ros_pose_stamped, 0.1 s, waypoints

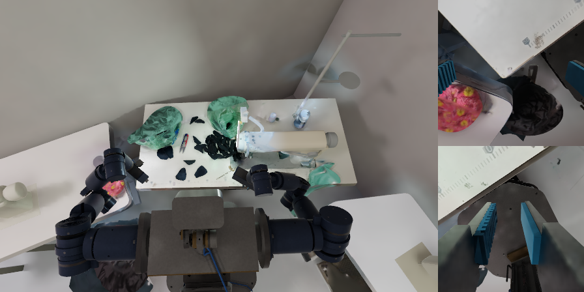R 233 -189 95, -1 5 -100, -52 -86 -4, 21. L 305 333 128, 0 -1 -100, -65 -76 0, 92. Camera 1 -37 1238, 37 -2 -93, -4 -100 1
right_pose: {position: {x: 0.2330, y: -0.1889, z: 0.0945}, orientation: {x: -0.963, y: 0.268, z: 0.011, w: 0.024}}
right_gripper: {position: 0.0207}
left_pose: {position: {x: 0.3050, y: 0.3330, z: 0.1285}, orientation: {x: 0.939, y: -0.344, z: 0.003, w: 0.002}}
left_gripper: {position: 0.0920}

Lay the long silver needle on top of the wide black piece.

right_pose: {position: {x: 0.2240, y: -0.1735, z: 0.0968}, orientation: {x: -0.959, y: 0.281, z: 0.008, w: 0.017}}
right_gripper: {position: 0.0195}
left_pose: {position: {x: 0.3049, y: 0.3338, z: 0.1275}, orientation: {x: 0.939, y: -0.344, z: 0.002, w: 0.000}}
left_gripper: {position: 0.0919}
